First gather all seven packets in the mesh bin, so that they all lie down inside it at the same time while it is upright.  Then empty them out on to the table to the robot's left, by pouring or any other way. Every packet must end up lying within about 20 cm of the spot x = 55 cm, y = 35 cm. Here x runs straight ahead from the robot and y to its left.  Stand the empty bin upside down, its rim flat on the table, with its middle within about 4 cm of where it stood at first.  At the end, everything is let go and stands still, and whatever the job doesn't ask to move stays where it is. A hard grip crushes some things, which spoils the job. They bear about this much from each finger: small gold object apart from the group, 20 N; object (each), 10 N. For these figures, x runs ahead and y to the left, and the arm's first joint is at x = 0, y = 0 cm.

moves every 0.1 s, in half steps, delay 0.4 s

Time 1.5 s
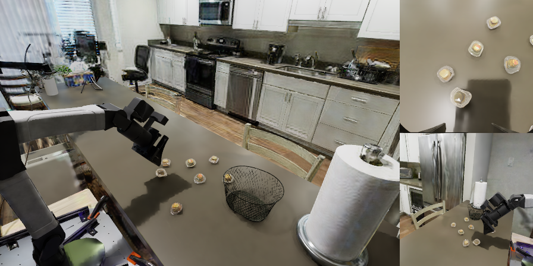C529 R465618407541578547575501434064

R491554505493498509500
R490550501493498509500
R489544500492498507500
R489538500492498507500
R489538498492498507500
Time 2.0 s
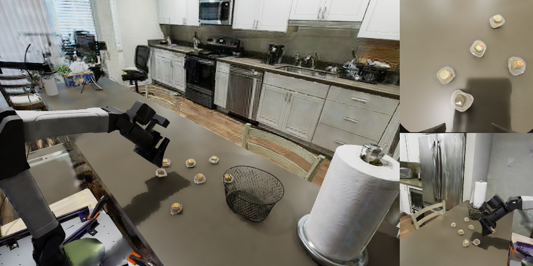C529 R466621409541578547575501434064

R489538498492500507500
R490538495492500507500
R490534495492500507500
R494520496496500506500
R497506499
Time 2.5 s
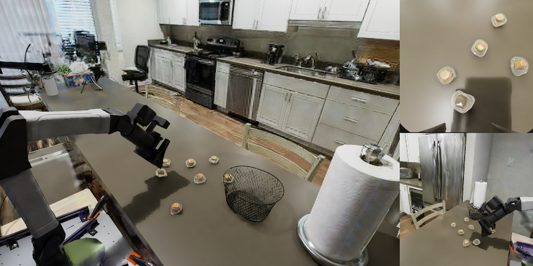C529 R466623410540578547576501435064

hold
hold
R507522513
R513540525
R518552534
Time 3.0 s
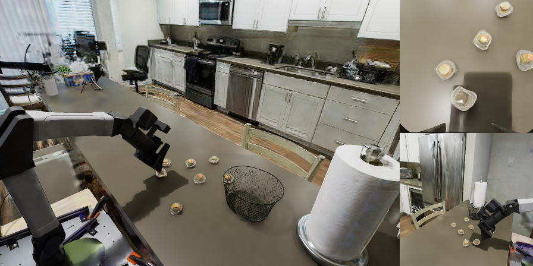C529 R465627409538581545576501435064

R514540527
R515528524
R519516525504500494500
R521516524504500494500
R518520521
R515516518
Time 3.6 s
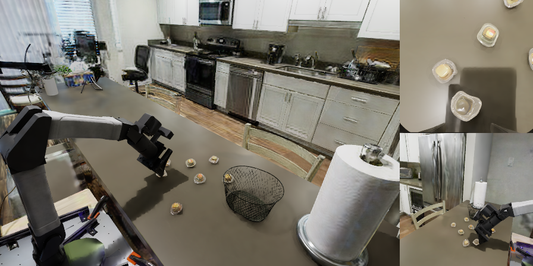C529 R466636412535583543576502435064

R514512516
R514512514
R514514514
R513514512
R510508511
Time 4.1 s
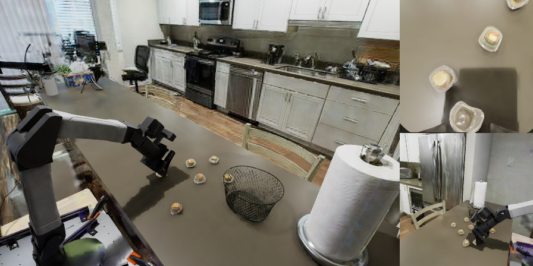C529 R468639416536582545576502435064

R507502508
R506500506
R506498504
R506500504
R506500504
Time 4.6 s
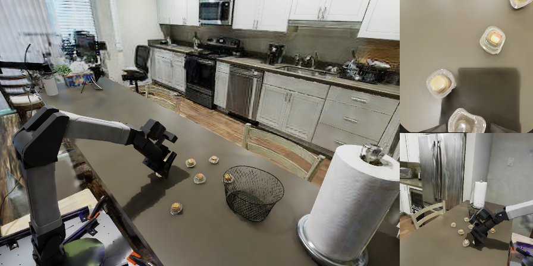C529 R469642417536582545576502435064

R505500502
hold
hold
hold
hold
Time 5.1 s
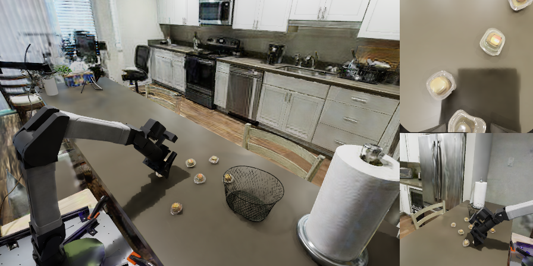C529 R470642417537581545576501435064

R501500502500500500476
R501500502500500500476
R500498500500500500488
hold
hold
hold
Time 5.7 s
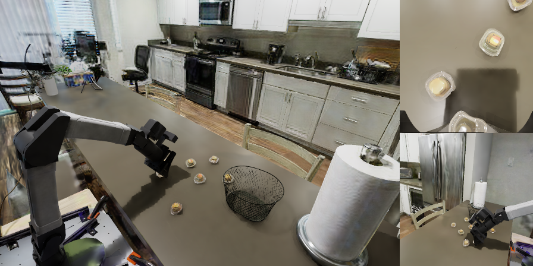C529 R470642418537581545576501435046

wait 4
R504476499
R509454497
R532416489
R553390477
R575386460501502496500
R583402447497504497500
R582432439491504499500
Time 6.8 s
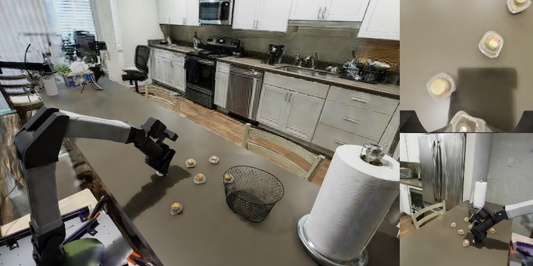C529 R471637418538581545576501435042

R582450439490502501500
R573464444490502501500
R567470451494500500500
R559472458496500499500
R534484471
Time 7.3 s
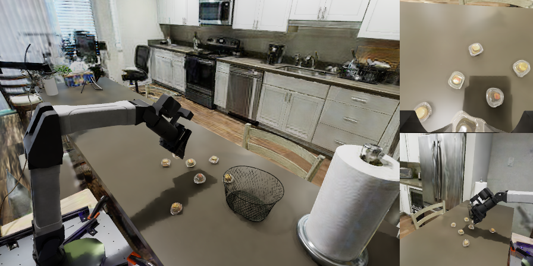C529 R492613412547575546571498429042

R541486471496498499500
R548486468496498499500
R566480466499500496500
R552486469
R551492465499502496500
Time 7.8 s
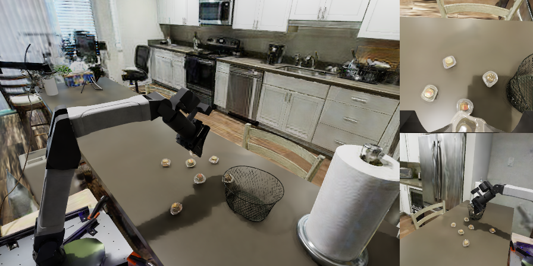C529 R505607405551574543568496427042

R554494468499502496500
R570492469501502491500
R553496475
R556504467501502491500
R565504468504502486500
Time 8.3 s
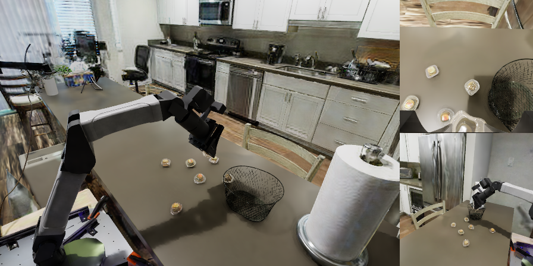C529 R518603400556572542565494424042

R583500470506504481500
R570496477506502481500
R575502479506502481500
R576508481505502479500
R588518479505502479500
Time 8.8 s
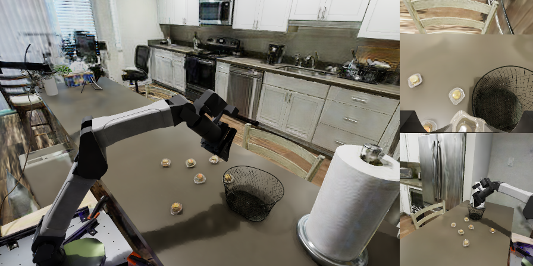C529 R530604394561568540561492422042

R569516484505502483500
R565528481504502486500
R564532482502502487500
R571544483502502487500
R557544486501500491500
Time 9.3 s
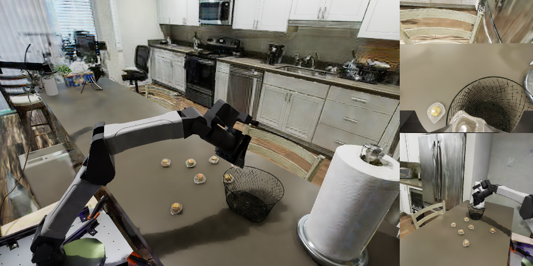C529 R542608391568562540558489419042

R548558485499500496500
R545556488499498498500
R545554490499498496500
R538542493
R529542492499498498500
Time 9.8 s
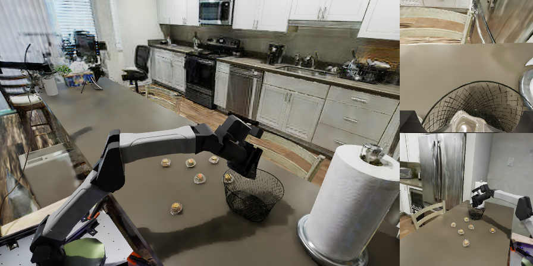C529 R552617388571560538555488417042

R523532492499498498500
R521526494499498498500
R521524493
R519520493
R516518492499498498500
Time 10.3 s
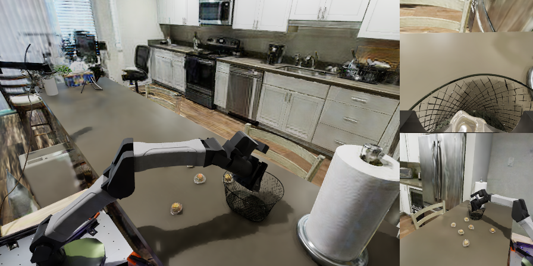C529 R557630387569562537555489417042

R516518492
R514522491
R512524492498498501500
R514520491
R514516491
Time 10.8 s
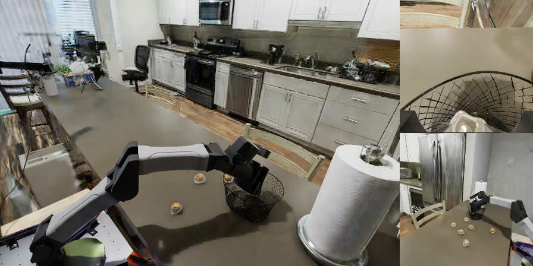C529 R559634387569563537555489417042

R509512490
R509502490
R510498492
R510498492
R508498493
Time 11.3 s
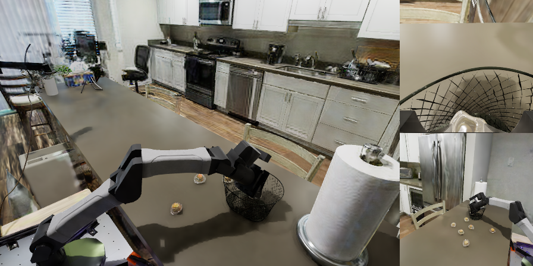C529 R559638387568564537555489417042

R506500492
R504502494
R504502499
hold
R499504504
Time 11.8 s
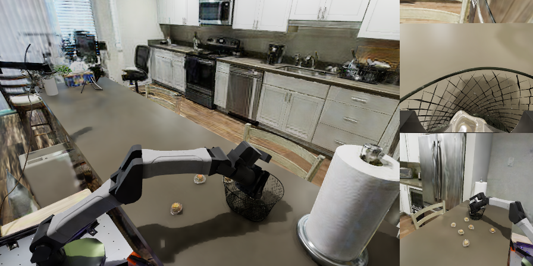C529 R560638386568563537555489417042

hold
hold
hold
hold
hold
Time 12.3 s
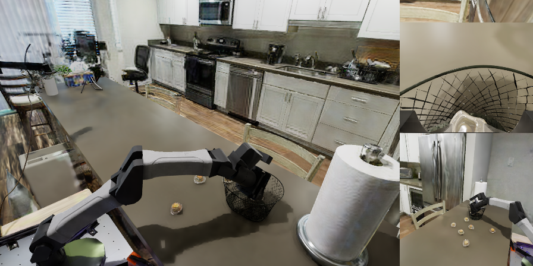C529 R560638386568563537555489418042

R497486499499500498512
R497472499501500497512
R492430496503500490507
R487386494505500483500
R474346492508502480500
R476354494508502480500
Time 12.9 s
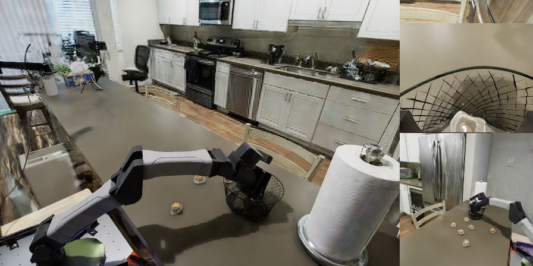C529 R561638386568563537555488418055

R468340492508504480500
R444360486507510491500
R416382479506514506500
R395418474502518523500
R387444475498520530500
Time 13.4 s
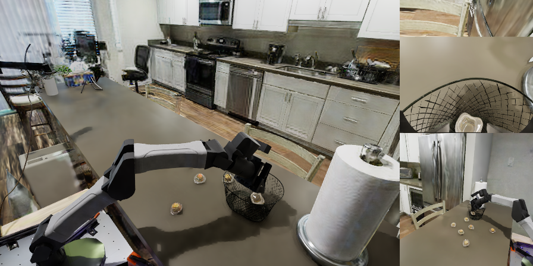C529 R559621385573556538554486417054

R388470476498518535500
R384492478496518537500
R380500473494518538500
R388502472495518534500
R389502474497516527500
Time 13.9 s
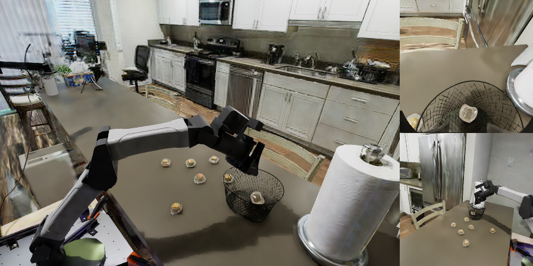C529 R548606382574558535550489414054

R389504474499516520500
R389506474500516517500
R397500479501516510500
R407498482501516504500
R411498483503516501500
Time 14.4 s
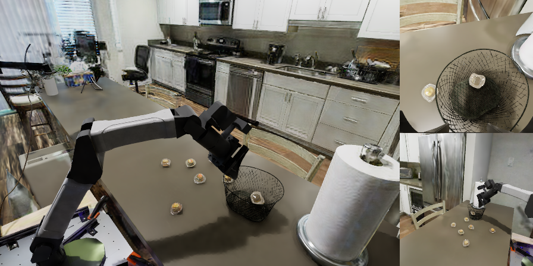C529 R531609379563572528545496411054

R416502483503516501500
R420506484504516499500
R420510484504514499500
R417514483502514499500
R422516483504514499500
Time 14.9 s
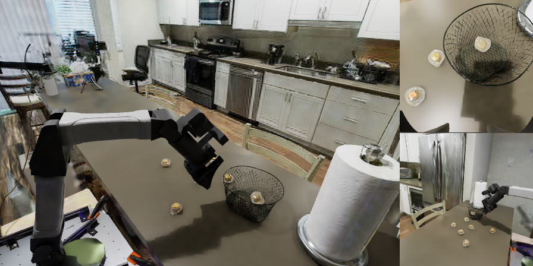C529 R510615375556579523539499408054

R429514485504514499500
R449508488504512499500
R461506491503510497500
R466508493502508495500
R461512493501508497500
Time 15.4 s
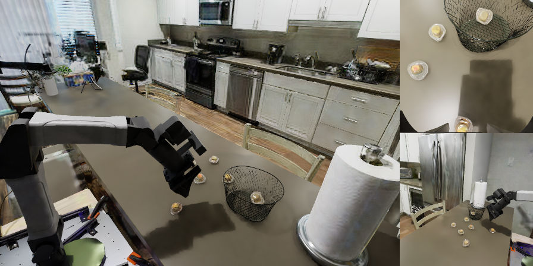C529 R493622372554582519534500406054

R465508491501506497500
R472504493502506495500
R476500492502506495500
R476500494501506496500
R479500495501506496500
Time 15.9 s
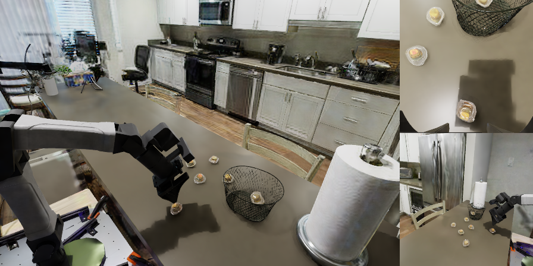C529 R486625371553582518532501405054

R478502493501506497500
R478502493501506497500
R482498492501506497500
R485494495501506497500
R488492496501504496500
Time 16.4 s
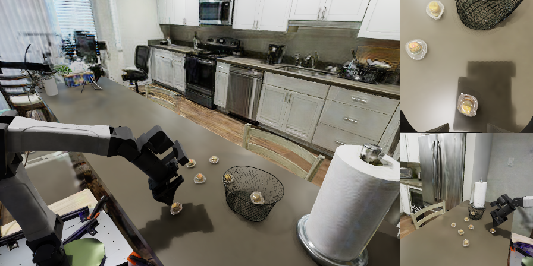C529 R483628371554582518531501405054

R490492495
R490492495
R489492493
R490494495
R492496496
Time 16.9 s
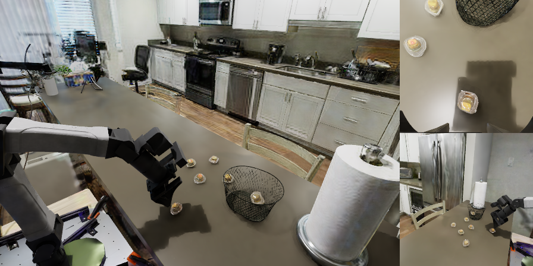C529 R482628370554582518530501405054

R495502498
R497504499
R497504499
hold
hold
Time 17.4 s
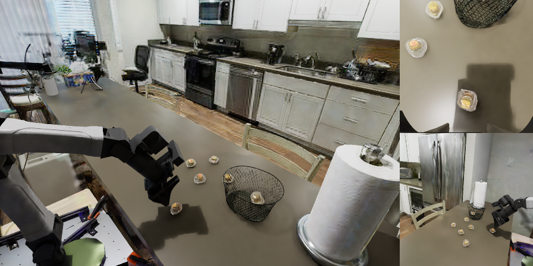C529 R481627370556581517529501404054

R512524504501506502500
R524542508501510502500
R534554511501514502500
R529546511499510503500
R531538508500508500500
R531528508
R531528508
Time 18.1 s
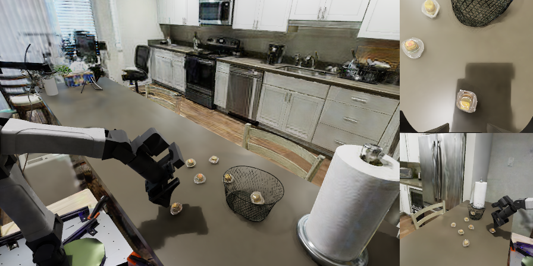C529 R483631370556582515525501403054

R525530506
R523528505
R522526503
R522526501
R520526501
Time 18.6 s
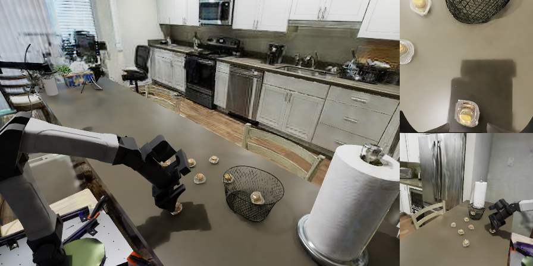C529 R486636371556582514522501403054

R518526502
R515520499
R510516499
R508512497
R508512497
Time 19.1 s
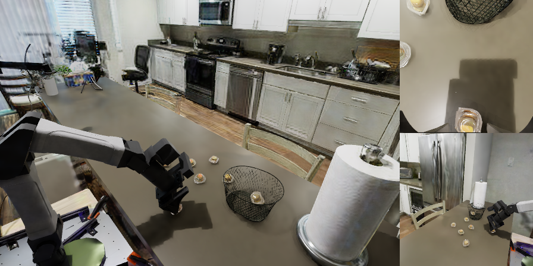C529 R488640373557581514522501403054

R508514497
R508514497
R505512496
R503506497
hold
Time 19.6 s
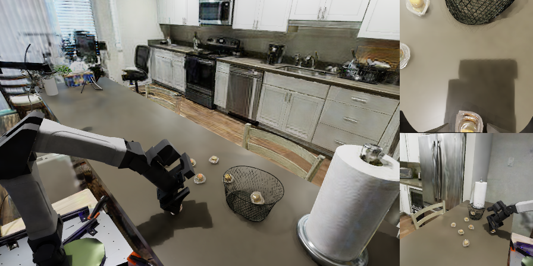C529 R489640373557581514522501403054

hold
hold
R500502500500500500483
R500502500500500500483
R500502500500500500495
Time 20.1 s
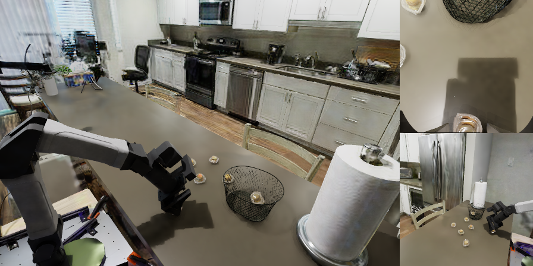C529 R490641372556582513522501402054

hold
hold
hold
hold
hold
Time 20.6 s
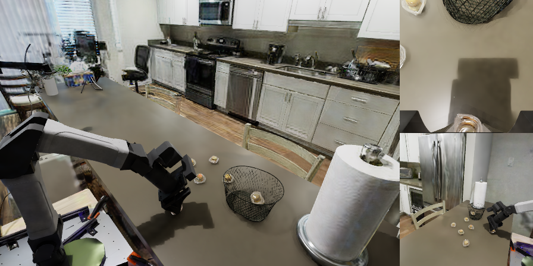C529 R490641373557581513522501402039

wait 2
R506478500
R513456500
R541420502501502497500
R570384505504502494500
R591370506507506489500
R593378505507508489500
R590398502504508492500
R587414501504510494500
R578432500505510496500
R570444499505510496500
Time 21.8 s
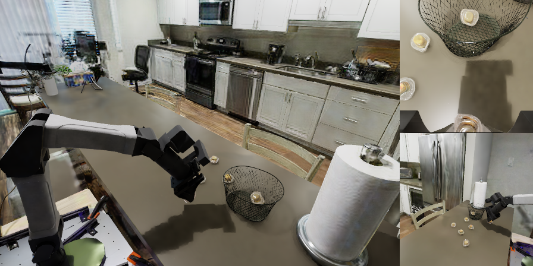C529 R504625373562577514518503402039

R561450499505512496500
R539464501506510498500
R542468500507510495500
R552470498506512494500
R574462499508514487500
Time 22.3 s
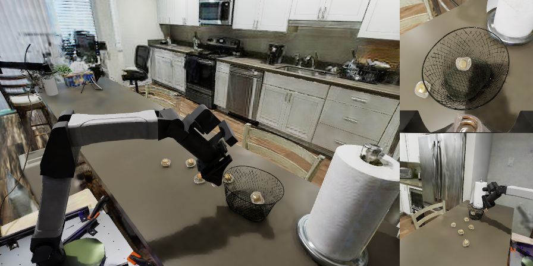C529 R526609375569571512512505401039

R582472498510514481500
R580484497511516477500
R582490498512516474500
R588500503513514472500
R591508506513514472500
